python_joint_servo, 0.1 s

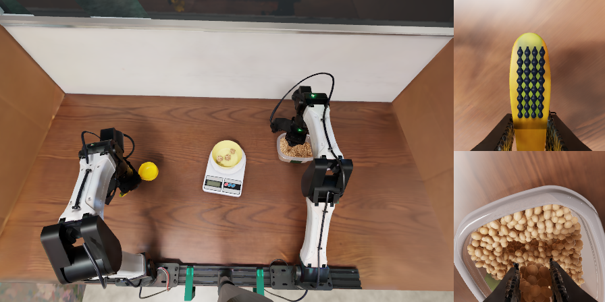R joints 0 140 135 -85 1 -71, 476 -256 98, -1 -2 -100, 94 -35 0, 19. L joints 14 93 72 -68 -1 -118, 277 323 122, 0 2 -100, 74 67 1, 20. Camera 26 12 890, 45 -1 -89, 2 -100 2
right.servo_j([-0.009, 2.447, 2.364, -1.482, 0.013, -1.236])
right.gripper.move(0.019)
left.servo_j([0.241, 1.625, 1.251, -1.192, -0.013, -2.057])
left.gripper.move(0.020)

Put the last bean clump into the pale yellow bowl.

right.servo_j([0.011, 2.440, 2.406, -1.523, 0.010, -1.200])
right.gripper.move(0.017)
left.gripper.move(0.000)
